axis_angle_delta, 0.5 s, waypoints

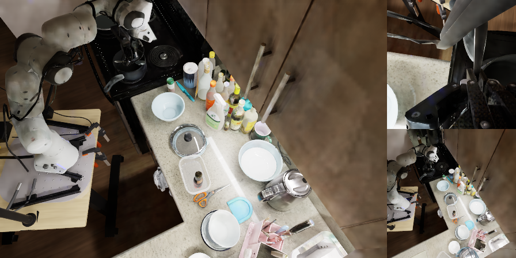R 367 403 183, -41 -24 -88, -50 86 0, 9. Camera 620 -546 1185, 5 46 -88, 100 -9 2

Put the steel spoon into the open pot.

position: -4.6 7.2 -1.4; rotation: -0.54 0.80 -0.27 1.7; gripper: 0.0
